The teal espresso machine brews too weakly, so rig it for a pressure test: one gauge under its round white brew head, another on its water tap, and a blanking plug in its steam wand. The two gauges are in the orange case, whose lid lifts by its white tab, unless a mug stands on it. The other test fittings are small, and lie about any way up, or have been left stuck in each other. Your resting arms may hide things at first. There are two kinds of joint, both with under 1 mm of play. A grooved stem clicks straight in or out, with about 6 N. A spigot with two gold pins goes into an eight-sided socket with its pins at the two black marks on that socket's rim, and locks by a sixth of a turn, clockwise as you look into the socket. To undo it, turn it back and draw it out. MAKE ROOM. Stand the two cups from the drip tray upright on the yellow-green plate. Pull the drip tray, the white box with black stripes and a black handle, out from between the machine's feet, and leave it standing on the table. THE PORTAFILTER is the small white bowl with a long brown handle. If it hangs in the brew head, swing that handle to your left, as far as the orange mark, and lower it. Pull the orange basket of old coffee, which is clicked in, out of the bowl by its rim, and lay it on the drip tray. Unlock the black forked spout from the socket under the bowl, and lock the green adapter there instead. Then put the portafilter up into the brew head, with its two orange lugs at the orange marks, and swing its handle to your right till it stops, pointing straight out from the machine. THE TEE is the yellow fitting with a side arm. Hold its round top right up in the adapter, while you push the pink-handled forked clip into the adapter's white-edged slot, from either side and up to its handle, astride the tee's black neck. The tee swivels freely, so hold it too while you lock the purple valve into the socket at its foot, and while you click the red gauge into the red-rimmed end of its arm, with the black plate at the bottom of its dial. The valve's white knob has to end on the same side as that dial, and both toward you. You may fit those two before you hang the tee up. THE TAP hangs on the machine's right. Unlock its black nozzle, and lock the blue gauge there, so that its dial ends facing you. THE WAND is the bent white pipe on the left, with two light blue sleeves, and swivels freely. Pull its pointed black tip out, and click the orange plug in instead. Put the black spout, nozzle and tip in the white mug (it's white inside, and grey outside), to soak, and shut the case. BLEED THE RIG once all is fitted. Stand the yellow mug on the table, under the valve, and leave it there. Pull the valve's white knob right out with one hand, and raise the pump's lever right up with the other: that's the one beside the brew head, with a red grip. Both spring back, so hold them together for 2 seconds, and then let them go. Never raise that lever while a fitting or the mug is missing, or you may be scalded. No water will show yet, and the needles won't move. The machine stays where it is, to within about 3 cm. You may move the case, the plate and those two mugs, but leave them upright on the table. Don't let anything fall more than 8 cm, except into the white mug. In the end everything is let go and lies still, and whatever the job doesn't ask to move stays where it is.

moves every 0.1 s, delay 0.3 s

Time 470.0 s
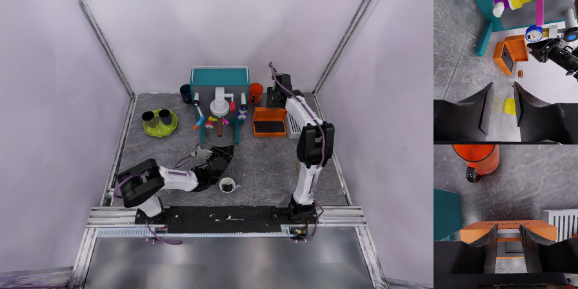C560 R568705424500573569600501499036 L509705363525526593533407517031

R498511466512501499500
R498515469512501499500
R498518472512501499500
R497521476513501499500
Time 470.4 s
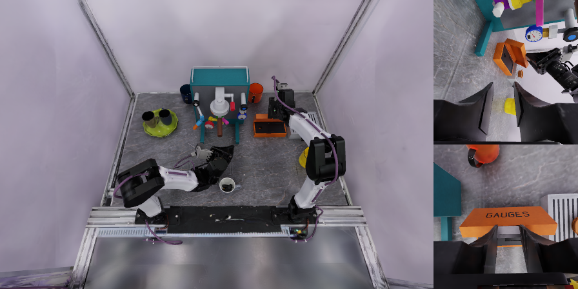C560 R568706410500562578600501499036 L509705363525526593533407517031

R497524477513501499500
R498516487510501499500
R498515492509501499500
R498513495509500499500
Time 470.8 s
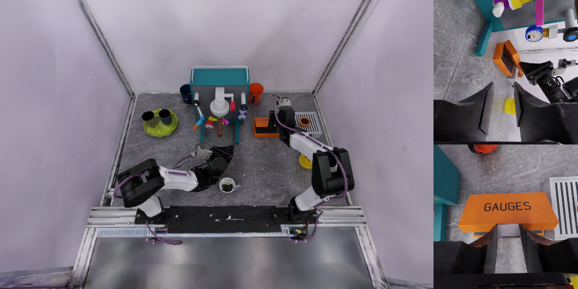C560 R568712401500554584600501499036 L509705363525526593533407517031

R498516493509500499500
R498514495506500499500
R498515496504501499500
R497517498503501499500
